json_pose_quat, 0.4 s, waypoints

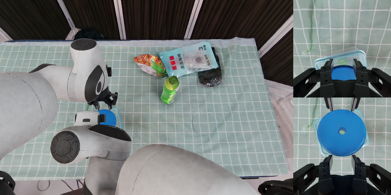R 300 166 116, 24 2 -97, 9 -100 0, 40. L 427 178 102, -23 -1 -97, 9 -100 -1, 40. Camera 192 -10 842, 37 1 -93, 8 -100 2
{"right": {"position": [0.300, 0.166, 0.116], "rotation": [0.003, -0.992, -0.044, -0.119], "gripper": 0.040}, "left": {"position": [0.427, 0.178, 0.102], "rotation": [0.001, 0.992, 0.047, -0.115], "gripper": 0.040}}

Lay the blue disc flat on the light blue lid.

{"right": {"position": [0.314, 0.172, 0.089], "rotation": [0.004, -0.993, -0.035, -0.115]}, "left": {"position": [0.423, 0.181, 0.083], "rotation": [0.004, 0.992, 0.036, -0.119]}}
